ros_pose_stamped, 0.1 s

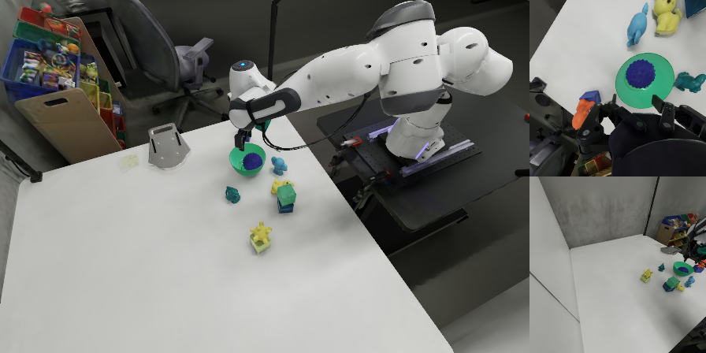R 545 -293 129, 1 -4 -100, 69 73 -2, 80. Camera 774 399 894, -24 -54 -81, -91 41 0
pose: {position: {x: 0.5450, y: -0.2932, z: 0.1286}, orientation: {x: 0.369, y: 0.929, z: -0.016, w: 0.014}}
gripper: {position: 0.0795}

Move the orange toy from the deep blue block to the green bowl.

pose: {position: {x: 0.5208, y: -0.3687, z: 0.1601}, orientation: {x: 0.453, y: 0.891, z: -0.004, w: -0.001}}
gripper: {position: 0.0702}
